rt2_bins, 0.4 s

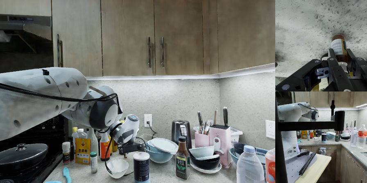R 847 152 40, 41 38 -83, -68 73 0, 22. Camera -2 -307 477, 92 39 0, 39 -92 -2

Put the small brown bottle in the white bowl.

0 107 121 159 128 128 128 255
